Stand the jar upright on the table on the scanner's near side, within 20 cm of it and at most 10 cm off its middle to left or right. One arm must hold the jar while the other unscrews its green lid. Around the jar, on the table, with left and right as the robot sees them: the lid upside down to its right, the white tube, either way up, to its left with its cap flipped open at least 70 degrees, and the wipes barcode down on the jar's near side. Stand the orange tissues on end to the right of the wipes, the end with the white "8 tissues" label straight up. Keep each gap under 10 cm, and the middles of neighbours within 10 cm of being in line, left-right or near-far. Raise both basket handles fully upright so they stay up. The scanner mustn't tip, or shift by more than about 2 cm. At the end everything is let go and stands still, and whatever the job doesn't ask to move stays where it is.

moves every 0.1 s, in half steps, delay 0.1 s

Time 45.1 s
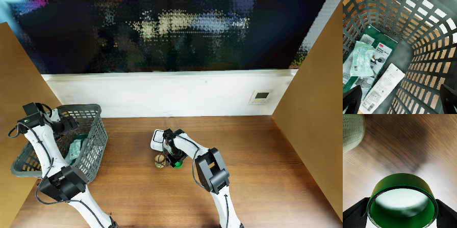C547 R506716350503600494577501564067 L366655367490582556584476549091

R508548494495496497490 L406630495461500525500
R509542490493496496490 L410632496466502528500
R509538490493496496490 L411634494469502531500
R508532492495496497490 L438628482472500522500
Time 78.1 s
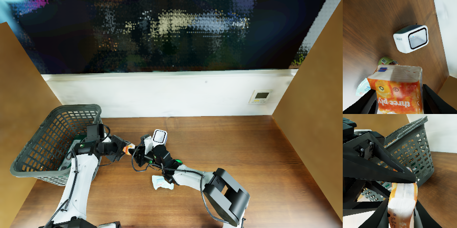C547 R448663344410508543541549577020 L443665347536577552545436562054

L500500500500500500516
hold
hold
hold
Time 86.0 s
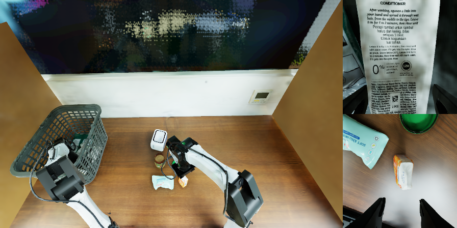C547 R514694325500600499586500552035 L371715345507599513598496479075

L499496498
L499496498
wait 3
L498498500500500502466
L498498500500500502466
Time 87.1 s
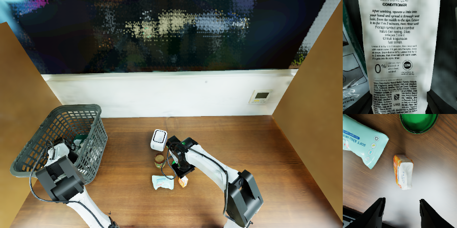C547 R514694325500600499586500552035 L371714345506599513598496479050

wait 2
L492498500
L488494499
L484492500
L479490503
L474476504
L470468505
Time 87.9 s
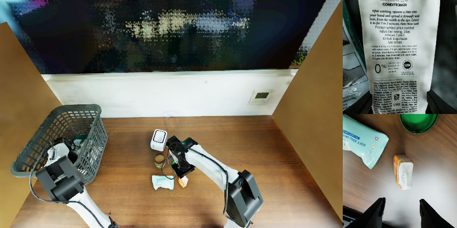C547 R514694325500600499586500552035 L370713344506599513597497478050

L472442505
L476420506
L480388513510490502490
L485368519516484502490
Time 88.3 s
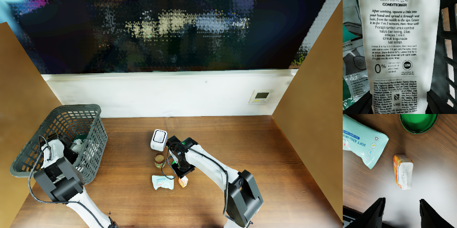C547 R514694325500600499586500552035 L369703344506599511597496478050

L492346523524478504490
L496330530533476508490
L507322531539476510490
L517320529543478511490
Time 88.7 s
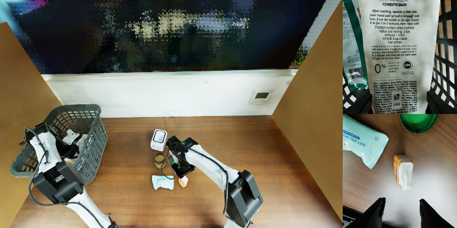C547 R514694325500600499586500552035 L368680346502598520599501485050

L531324531547478512490
L540328529551480511490
L564334533555478504490
L580338535557476496490
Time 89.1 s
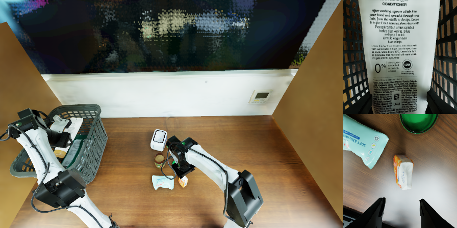C547 R514694325500600499586500552035 L371652349489591541599514496050

R481476534492516525514 L603362549561468478490
R461452571483534551514 L619382559564464460490
R448440598475546572520 L643444561552460433490
R440448596465548580514 L653496566539460411490
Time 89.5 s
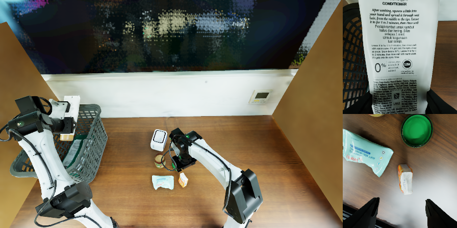C547 R511687334485599500589514543052 L387628357484571568599510513050

R432448588457544586519 L652548568522464398490
R426440588456542592513 L646574566509466391490
R425432592453538595508 L641588561501466391490
R426426597451536597500 L640588556497466392490
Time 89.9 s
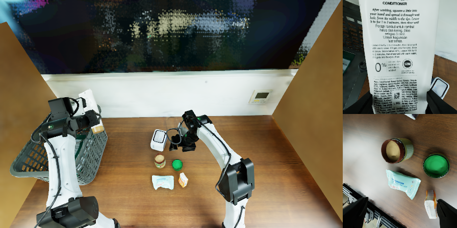C547 R503677352445584497582555516074 L411633368502562578591466525050

R427420601447528596500 L638590552497464390490
R433418601442522597500 L633590552496464387490
R440420596442510590500 L628596549493464383490
R450424584438500583500 L623600550491464380490
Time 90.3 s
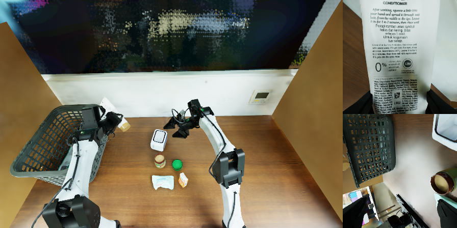C547 R493664373413549498549587494075 L433647379519551584559426532050

R453454548450496559500 L618604547487464379490
R457486506454494534500 L610608547485464379490
R474508481457492514500 L568594532477472412490
R485510478466494504500 L527584517469480445490
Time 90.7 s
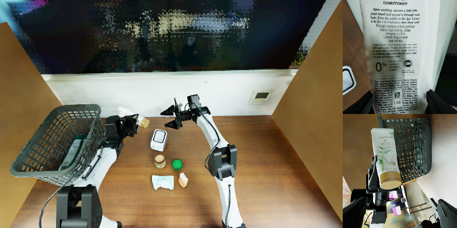C547 R486657384402521495521596481075 L453657387532530590507405530050

R490502481483494504500 L501544511480486472490
R491500487491494504500 L495522511489492485490
R492502490493494504500 L497522512492496492490
R492502490495494505500 L498522510493498494490
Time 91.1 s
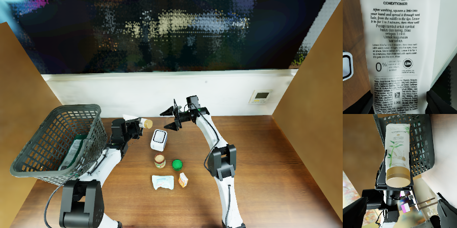C547 R485657383402520493521594472075 L455663387532533589489408538050

R494502492497496503500 L500520508495498497490
R495506495 L500510506
R497508497 L501502504
R500508498 L499498504
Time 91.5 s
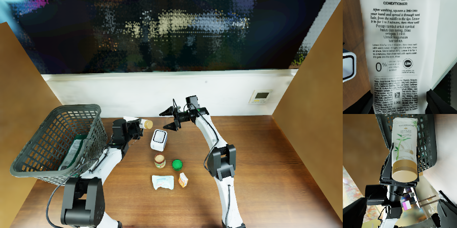C547 R484656382402518490520594472075 L455666388531535588487410540050

R500506500 L499496504
L500496502
L500494502
L500494502
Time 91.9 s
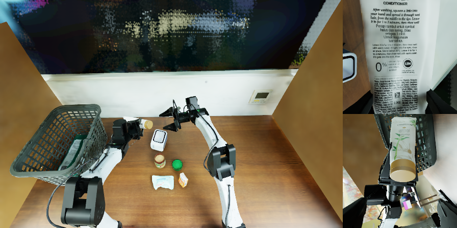C547 R484658381402518490520594471075 L454666388531535588487410541050

L501494502
L501494502
L500494502
L500494502
R485502500498498501500 L500494502
R473506499495496503500 L500494502
R461512498491496504500 L500496502
R455520497487496503500
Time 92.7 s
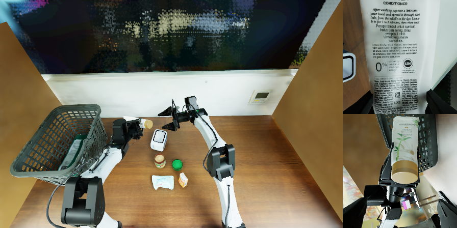C547 R482656382402516490518595474075 L454665388531535588486409540050

R458526495484498500500
R462524496484498498500
R468524498486500497500
R470524503490502498500
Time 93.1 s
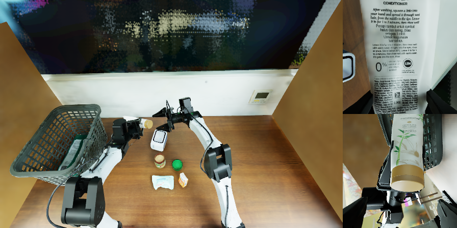C547 R474657380402514486517594472075 L454665389531534589487409540050

R473528508491504496500
R476532506489506495500
R481528510491506494500
R485528509489506493500
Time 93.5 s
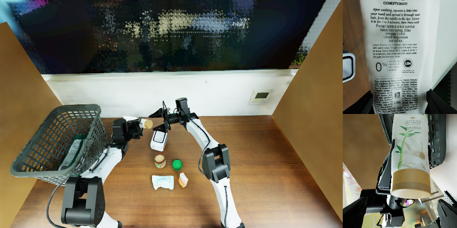C547 R470658379402513485517594472075 L454665389531534589487409540050

R491522512493506494500
R493520513497506497500
R494520515499506498500
R497522512495504495500
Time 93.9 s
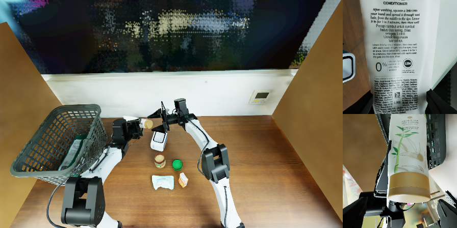C547 R469658379402513485517594470075 L454665389531534589487409540050

R498520510495504495500
R497516512
R496512516
R497512514
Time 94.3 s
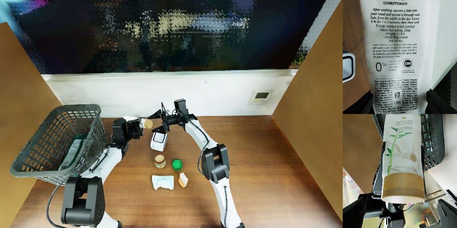C547 R469659379402514485518593467075 L454665389531534589487409540050

R497512512
R499512506
R499508504
hold
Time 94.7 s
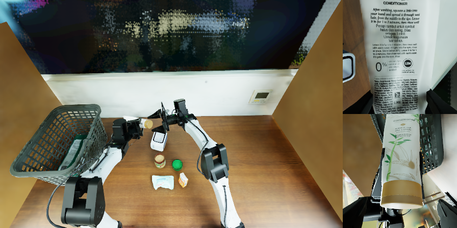C547 R468661380402515487518593468075 L454665389531534589487409540050

hold
hold
hold
R500500498500500500492
R500500498500500500492
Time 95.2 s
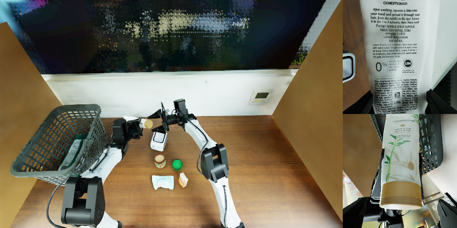C547 R468661380402515487518593468074 L454665389531534589487409540050

R500500498500500500484
R500500498500500500484
R500500498500500500484
R500500498500500500484
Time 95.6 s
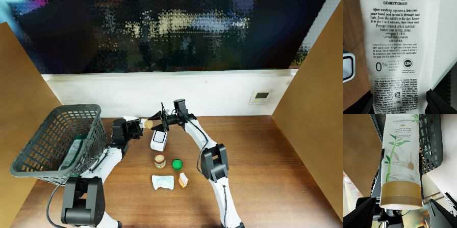C547 R468661380402515487518593468053 L454665389531534589487409540050

R500500498500500500484
R500500498500500500489
R500500498500500500492
R500502498500500500492
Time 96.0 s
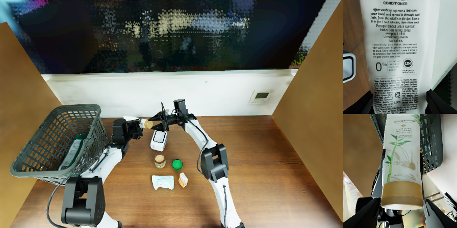C547 R468661380402515487518593468045 L455665389531535588487409540050

hold
hold
L500496498
L500496498
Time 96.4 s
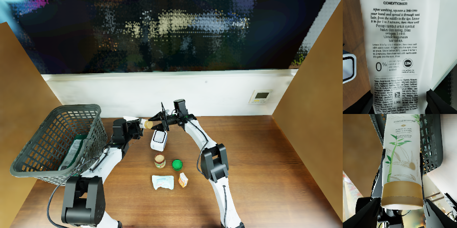C547 R468661380402515487518593468045 L454666389531535588487409540050

L500496498
L500496498
L500494498
L500496500
L498496500
L498496500
L500496500
L500496498
L498496500
R500496498500504498490
R500496498501510496490 L500496500
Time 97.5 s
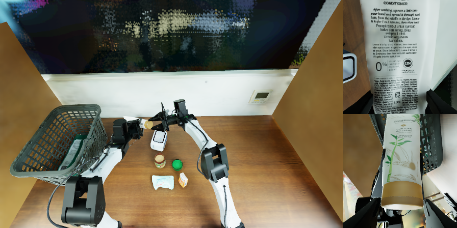C547 R468661380402515488518593468045 L455666389532535588487410541050

R501496496503520495490
R501496496504530491490 L498496500
R500496494505540487490 L498496500
R498494493508548485490 L494496499
